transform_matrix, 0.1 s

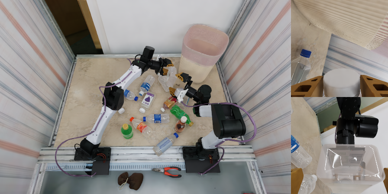R 358 -161 209, 62 79 3, 32 -28 90, 90. L 489 -158 173, 3 -94 -33, 28 -31 91, 38. Camera -166 0 962, 49 0 -87, -1 -100 -1
right matrix: -0.722 0.316 0.615 0.358 0.546 -0.285 0.788 -0.161 0.424 0.905 0.033 0.209; gripper: 0.090
left matrix: 0.960 0.279 0.027 0.489 0.115 -0.306 -0.945 -0.158 -0.255 0.910 -0.326 0.173; gripper: 0.038

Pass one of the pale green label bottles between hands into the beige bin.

right matrix: -0.714 0.307 0.629 0.371 0.562 -0.285 0.777 -0.157 0.418 0.908 0.031 0.214; gripper: 0.091
left gripper: 0.034
